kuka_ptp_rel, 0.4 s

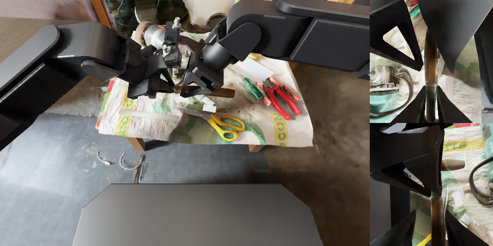R joints -74 29 84 -106 -82 6 59, 487 25 137, -1 56 -83, 99 -13 -10, 41. L joints 47 -39 -49 110 54 -42 -63, 494 66 128, 22 -61 -76, -95 6 -32, 15. Torso joints 340. Base. Camera 219 26 431, 50 1 -87, 0 -100 -1

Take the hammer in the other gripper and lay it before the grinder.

R: PTP_REL {A1 -0.92, A2 1.96, A3 -0.43, A4 -0.49, A5 -1.35, A6 0.85, A7 1.00}
R: GRIP(42.5)
L: PTP_REL {A1 0.37, A2 -0.01, A3 0.00, A4 0.57, A5 0.05, A6 -0.85, A7 0.96}
L: GRIP(0.0)
